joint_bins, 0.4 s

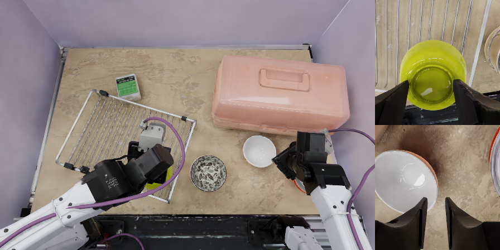R joints -3 60 40 -45 7 48, 219 -312 95, 38 -15 -91, -76 -62 -22, 23. L joints -56 75 66 -56 -23 -40, 195 98 174, 52 -9 -85, -19 -98 -1, 59. Camera 79 -16 847, 34 1 -94, 0 -100 -1

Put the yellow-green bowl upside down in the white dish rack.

128 128 119 139 127 129 71 118 132 105 152 123 119 118
